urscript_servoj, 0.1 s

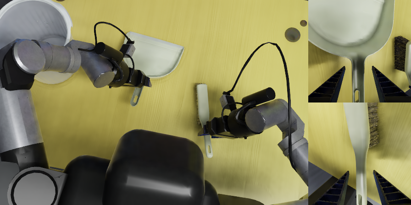R joints -29 -63 41 -106 -88 69 -65, 243 -170 66, -13 48 -87, 9 -87 -49, 55. L joints 85 169 56 -96 117 11 47, 375 77 60, 15 -44 -88, 0 -89 45, 62. Camera 80 -23 1300, 19 4 -98, 19 -98 0
servoj([-0.5025, -1.0945, 0.7213, -1.8539, -1.5442, 1.1998, -1.1299]) # right
rq_move(119) # right
servoj([1.4794, 2.9523, 0.9834, -1.6773, 2.0351, 0.1928, 0.8123]) # left
rq_move(102) # left

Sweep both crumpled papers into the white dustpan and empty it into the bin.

servoj([-0.5011, -1.1536, 0.6831, -1.8895, -1.5966, 1.2203, -1.1316]) # right
rq_move(117) # right
servoj([1.4453, 2.8805, 0.9959, -1.7348, 2.0424, 0.2321, 0.8298]) # left
